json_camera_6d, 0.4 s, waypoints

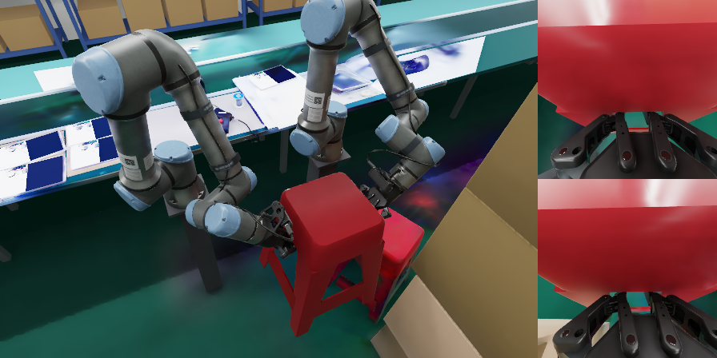R 288 125 1008, -62 70 35, -39 -67 63, 35. L 72 192 945, 62 32 72, 39 67 -63, 35. Camera 1641, 0 -69 -72
{"right": {"position": [0.288, 0.125, 1.008], "rotation": [-0.675, -0.255, -0.693, -0.394, -0.669, 0.630], "gripper": 0.035}, "left": {"position": [0.072, 0.192, 0.945], "rotation": [0.683, -0.670, -0.289, 0.391, 0.671, -0.630], "gripper": 0.035}}

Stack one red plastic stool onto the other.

{"right": {"position": [0.406, 0.058, 1.027], "rotation": [-0.660, -0.233, -0.715, -0.440, -0.651, 0.619], "gripper": 0.035}, "left": {"position": [0.195, 0.130, 0.956], "rotation": [0.662, -0.701, -0.265, 0.441, 0.651, -0.618], "gripper": 0.035}}
